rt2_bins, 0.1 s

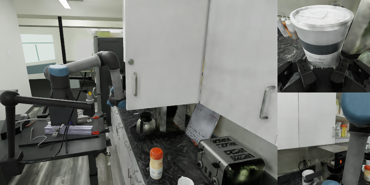R 575 415 206, 85 5 -53, 7 -100 1, 67. Camera 396 -1138 756, 11 96 -28, 99 -11 0

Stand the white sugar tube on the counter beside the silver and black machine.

0 128 128 128 127 129 128 174
